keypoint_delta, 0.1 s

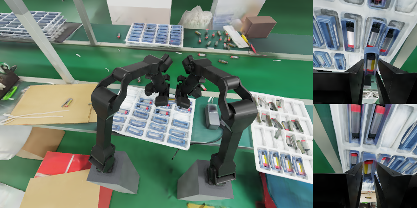R 108 616 459, -37 93 1, -10 -3 -99, 23. L 60 614 461, 35 93 -6, 11 2 99, 26. Camera 700, 0 82 57, 100 0 0

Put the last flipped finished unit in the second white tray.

R500500500501500492502501508 L500499500501500511499500489
